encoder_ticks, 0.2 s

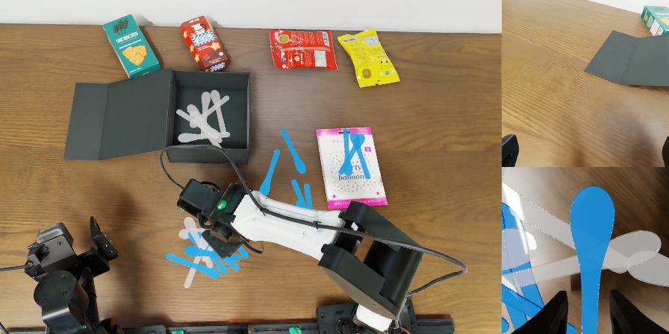R joints 54 109 64 -45 0 18, 195 7 22, 1 0 -100, 60 -80 0, 28. L joints 11 1 7 -29 -3 -7, 211 304 135, 89 25 -39, 30 -95 8, 90. Camera 31 45 924, 33 -10 -94, -11 -99 7
2662,3283,2776,1533,2051,2249,28,2168,2059,2125,1716,2009,1967,90

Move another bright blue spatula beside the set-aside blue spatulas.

2662,3308,2769,1545,2050,2248,28,2168,2059,2125,1716,2009,1967,90
